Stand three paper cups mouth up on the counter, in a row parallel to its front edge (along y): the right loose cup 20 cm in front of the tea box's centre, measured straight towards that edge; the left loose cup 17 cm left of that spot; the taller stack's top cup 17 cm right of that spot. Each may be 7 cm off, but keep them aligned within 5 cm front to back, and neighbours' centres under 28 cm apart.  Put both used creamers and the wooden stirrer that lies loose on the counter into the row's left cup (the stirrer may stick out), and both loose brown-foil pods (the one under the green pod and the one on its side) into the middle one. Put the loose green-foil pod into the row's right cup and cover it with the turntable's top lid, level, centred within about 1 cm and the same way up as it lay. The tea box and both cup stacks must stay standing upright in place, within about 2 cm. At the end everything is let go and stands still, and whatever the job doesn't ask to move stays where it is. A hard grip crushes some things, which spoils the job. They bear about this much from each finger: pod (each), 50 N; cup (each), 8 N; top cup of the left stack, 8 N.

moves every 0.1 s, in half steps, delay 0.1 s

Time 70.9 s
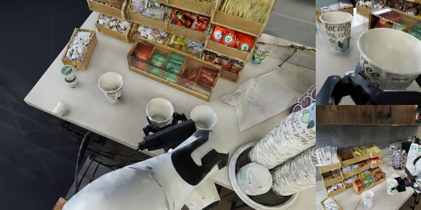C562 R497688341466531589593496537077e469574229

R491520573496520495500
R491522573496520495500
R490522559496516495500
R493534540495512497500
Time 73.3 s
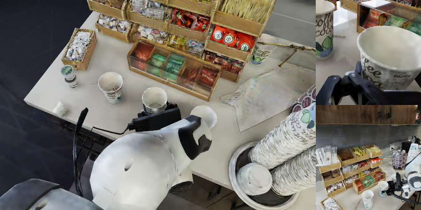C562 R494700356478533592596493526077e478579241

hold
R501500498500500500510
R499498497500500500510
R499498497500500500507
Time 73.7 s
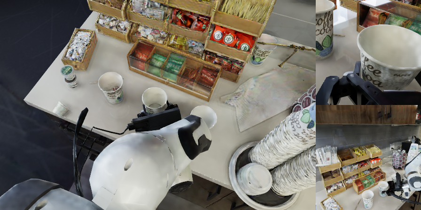C562 R494700356478533592596492525084e478579241

hold
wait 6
R508470461
R517442425
R518414391499496497500
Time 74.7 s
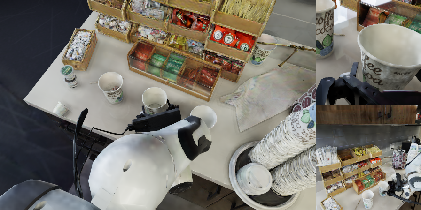C562 R495699353479534592596492525087e474577238

R513390372499492497500
R482392386500480488500
R450404405499470481500
R422430439495460476500
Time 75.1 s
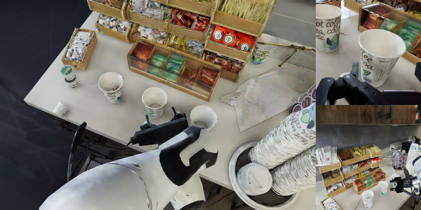C562 R497686339475536590594485532087e462573225

R410452465494456474500
R406472488492454473500
R402484502492454473500
R406492508490454473500
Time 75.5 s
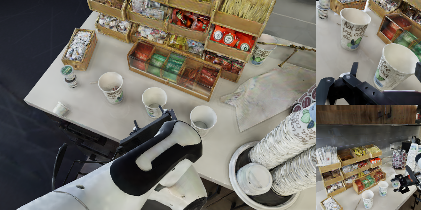C562 R485680335463543582582472551087e450572216

R411494514489454471500
R418492523490454469500
R423492530491456467500
R426492534491456467500
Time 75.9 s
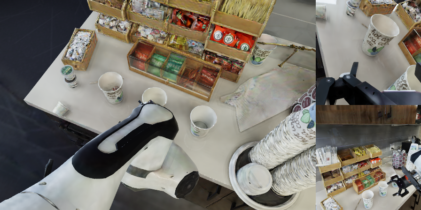C562 R472679337453552571563463569087e446572214

R427492535489456466500
R428492537488456468500
R431494541488456468500
R430496546490456469500
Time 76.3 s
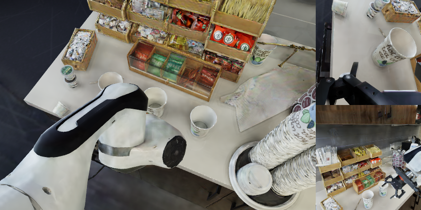C562 R461677340449564558538456582087e445573215

R433498549490456469500
R434500555489456471478
R435500557489458471478
R438500561491458472482
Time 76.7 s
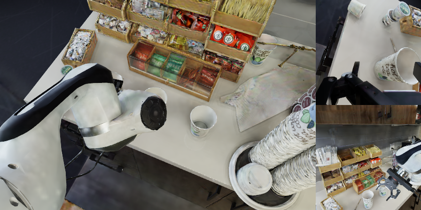C562 R452676344450574545514455588079e445573217

R438500564491458472492
R439500567491456472500
R439500571491456472500
R440498574490456473500
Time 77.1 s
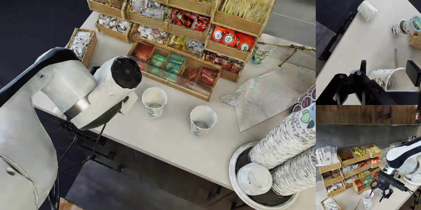C562 R441675351457585530483460590065e449573224

R439498578491458474500
R443498580491458474500
R442498582491458476500
R444498583489458475500
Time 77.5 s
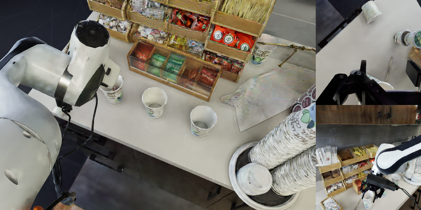C562 R434675358467592520460466585065e455574232

R445498581486458476500
R448498583486458476500
R453500583486458476500
R472504565488472484500
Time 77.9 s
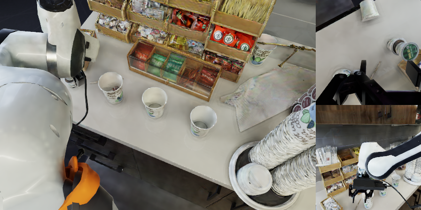C562 R423673368480597510434479572065e462579247

R479506562488476484500
R486506557487478483500
R487504555488478481500
R492504546490484485500
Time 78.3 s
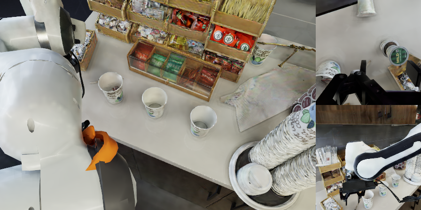C562 R419673374486599506424486564065e464584256

R494506543491488488500
R502508538493490489500
R504508537494490487500
R504508534494490487500
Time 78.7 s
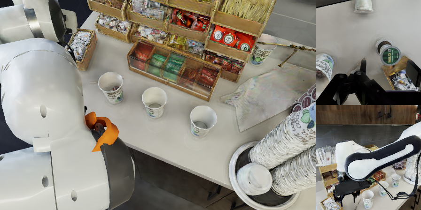C562 R415672378491600503419491558065e463589263

R505508532493490489500
R506508531493490489500
R508508530493490489500
R510510527494490490500
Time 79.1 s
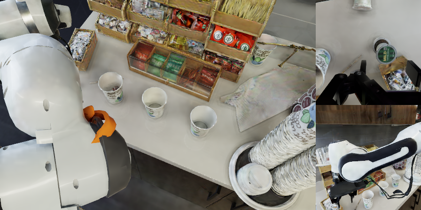C562 R413672380495600502416495554065e462592267

R515510522493494492500
R517510519494496494500
R521510516494498494500
R522510515496498495500
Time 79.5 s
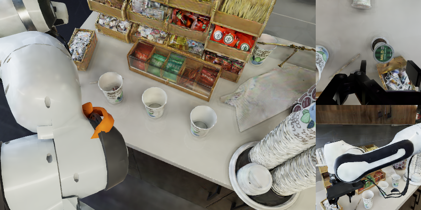C562 R412672382497600501415497552065e460594270

R523510513496498495500
R522510510496498495500
R517510510
R511506509
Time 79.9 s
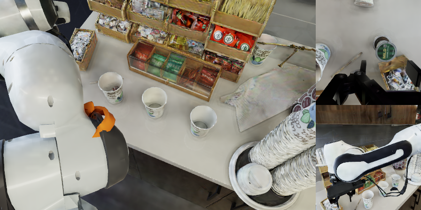C562 R414672382499600500414499551065e460595271

R503504506
hold
hold
R499496497
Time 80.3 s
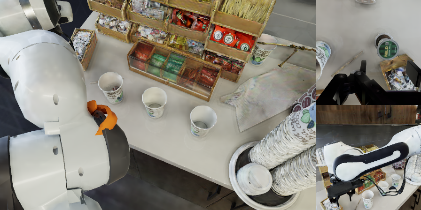C562 R414673384499600499414500551065e460597272

R502496497
R502498497
R502498497
R502498497
R502498497
R502498497
R502498497
R495526502
R484554507
R475578511
R471596515
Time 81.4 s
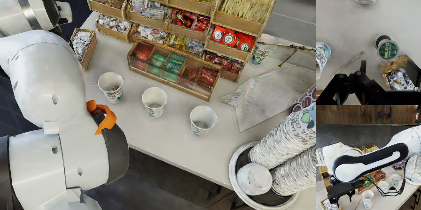C562 R414676383500600498414501550065e460598274

R471602518
R479594516
R486584513
R490564510
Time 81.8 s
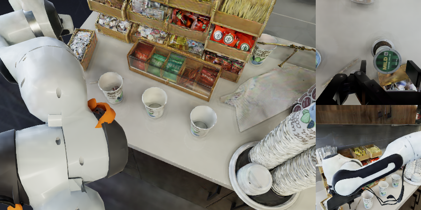C562 R411690385500600497413501550065e459601277

R491548508
R491530508503504502460
R489518507503504502460
R489512507504504500460
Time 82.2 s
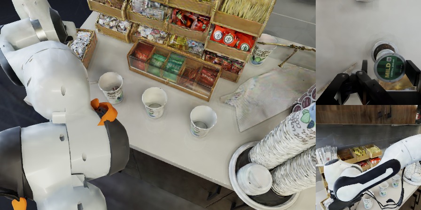C562 R412694385500600497413501550051e459603278

R489512507504504500460
R489512507503504502460
R493512505503502502460
R497464501502502501460
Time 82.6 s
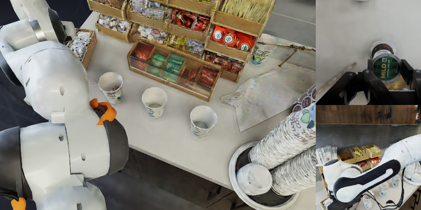C562 R411694386500600499414501551046e459603278

R504414498
R526374487500504500490
R547342474499506502490
R577348454496510502490
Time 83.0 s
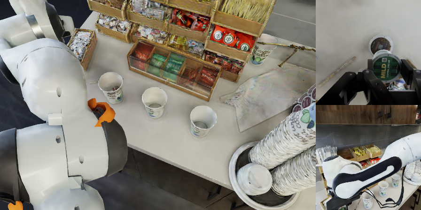C562 R413684387501600501415500553046e459599275

R604368439495510502490
R610406431494508503490
R605440428494508503490
R594460427492506502490
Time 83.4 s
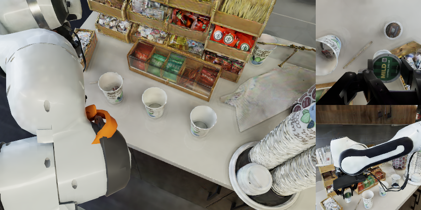C562 R426668384500600502419499558046e462592267

R587470428493506501490
R583470430495506502490
R582468432496506502490
R584468433496506502490
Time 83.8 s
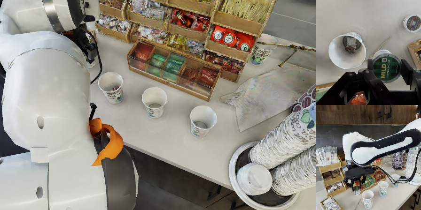C562 R441664377500600500423500564046e465585258

R585470436498506503490
R584472437498506503490
R583478439501506503490
R583480439501506503490
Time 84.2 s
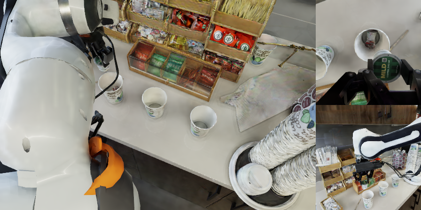C562 R455660370501600499427501568046e465581251

R580484440501506503490
R580486440500506504490
R579488441500506504490
R578490443500506504490
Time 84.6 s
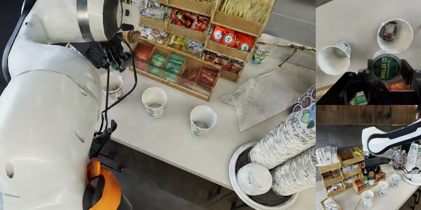C562 R469659364501600499431501572047e465578244

R577492445501506503490
R577496445501506503490
R575498446501504503490
R575500446502504505490
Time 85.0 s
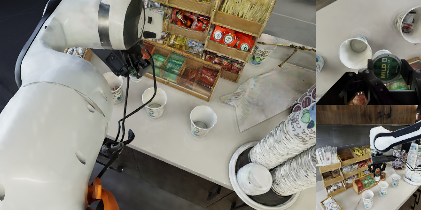C562 R482659359501600499434502575047e465576240

R574502447502506505490
R573504449502506505490
R574508450502506504490
R573510452502506504490
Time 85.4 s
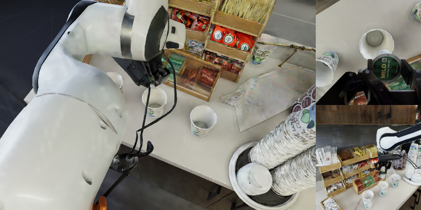C562 R497660352501600499439502579047e466575237

R571512453502506505490
R571514453502506505490
R570516454502506505490
R569518456502504505490
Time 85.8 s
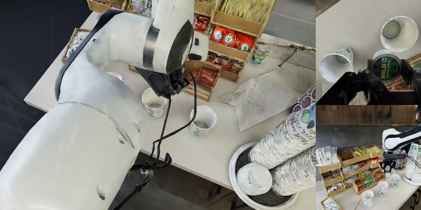C562 R510663346501600499444502583047e468575235

R569522456502504504490
R568522458502504504490
R563524462502504504490
R542516471502502505490
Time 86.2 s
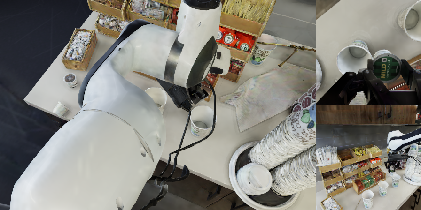C562 R523667340501600499448502585047e469575235

R535514479502502505490
R528514484
R526514487503500506490
R525514489
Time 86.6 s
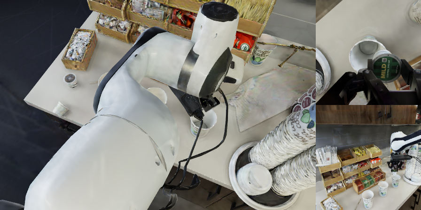C562 R529669336501600499450502587047e471575234

R519512490
R515508494502498505490
R510508494
R509506496
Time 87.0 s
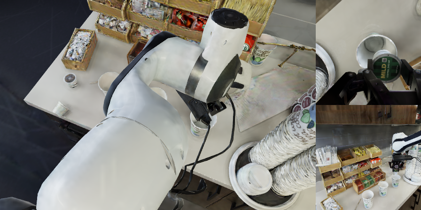C562 R533671335501600499452502588047e472575235

R511506497502498504490
R512506495
R506504497
R501502498502496505490
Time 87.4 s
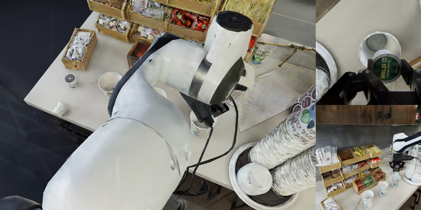C562 R535672334501600499453501588047e473576235

R498502499502496505490
R496500500502496505490
R495500502502496505490
R495500502502496504490
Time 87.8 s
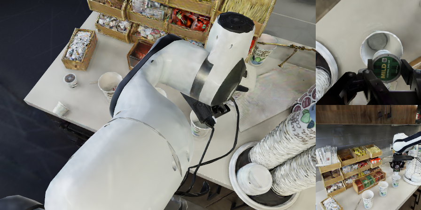C562 R536672334501600499453501588047e473576235

R495500502502496504490
R495500502
R495500502
hold
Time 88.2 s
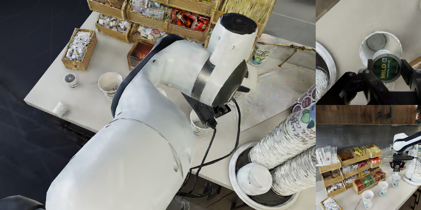C562 R535672334499600500451500587047e473576235

hold
hold
hold
hold
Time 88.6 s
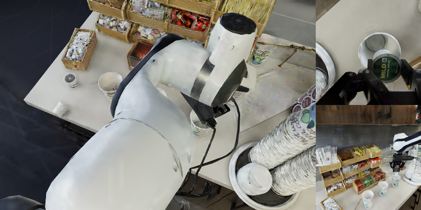C562 R535672334499600500451500587047e473576235

hold
R503522499
R503544499
R503564499
R503574499
R504570500
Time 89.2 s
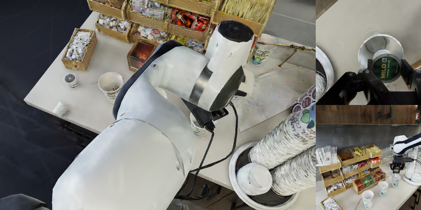C562 R535679334499600500451499587047e474576236

R506560501
R507542499
R507530499
R507516499498500496514
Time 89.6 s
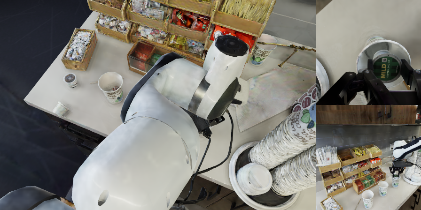C562 R534687334498600501451498587047e476577238

R509508500498500496505
R509504500498500496505
R509502500
R509480500
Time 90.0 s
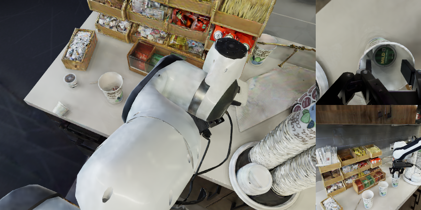C562 R534688334498600501451498587051e476577238

R509458500
R514436492
R517420482498500495500
R529428457500498491500
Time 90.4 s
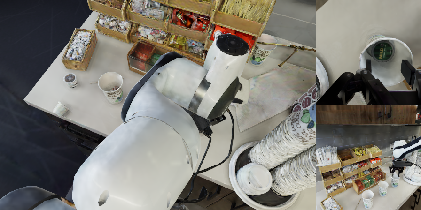C562 R536683335499600502451498587051e475577236

R541444436502496488500
R547468417503496486500
R549488406504496484500
R549498406505494482500
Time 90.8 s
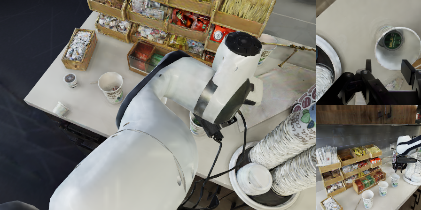C562 R543676327505600505450498587051e471575231

R549502406508494482500
R548500408508494482500
R548498408507494479500
R547498409507494479536
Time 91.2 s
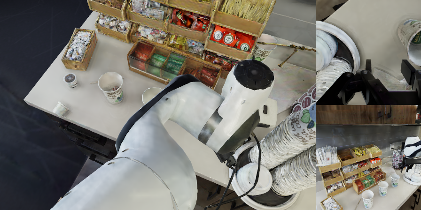C562 R552677315512599510449498586051e467573225

R546496411506494481536
R546498411508494482532
R546496411508494482523
R547498414508494482513
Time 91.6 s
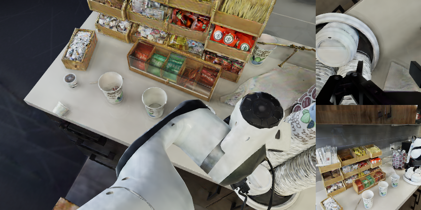C562 R561678303521597515447499585084e464572220

R544498415508494482500
R544504422508494482500
R546510427510494483500
R541528452507494488500
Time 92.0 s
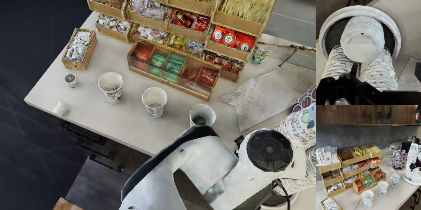C562 R569679291530594519445500584087e462572217

R535540474505496491500
R529544493503498495500
R520534505
R519532511
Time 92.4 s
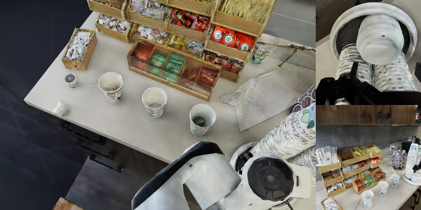C562 R573684287533592521445501583087e465572217

R518528513
R518524513
R518522513
R520520514
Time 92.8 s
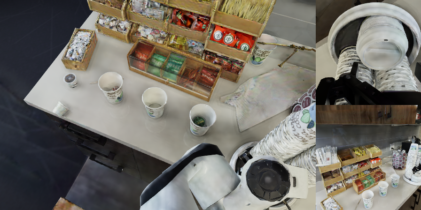C562 R574688287533592521445501583087e468572220

R520518514
R521516516
R521516516
R519510515
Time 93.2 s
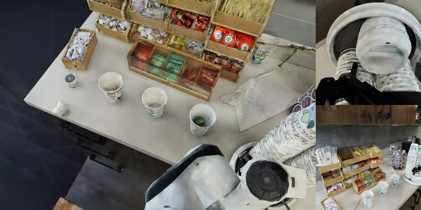C562 R575691288533592521445501583087e470573221

R515506513
R514502512
R512500511
R512498511
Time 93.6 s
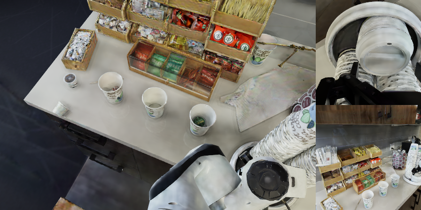C562 R576692288533592521445501583087e472573222

R512498511
R510498510
R507500508
R502502505
